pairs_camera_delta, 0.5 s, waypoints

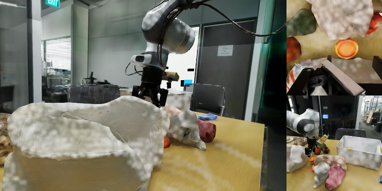R 6 68 610, -19 98 -4, 78 13 -62, 72. Camera 254, 6 -99 -12

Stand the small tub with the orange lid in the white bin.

position x=-14 y=+73 z=+2 rotation rx=+0.4 ry=-4.1 rz=-0.6 grip=-1
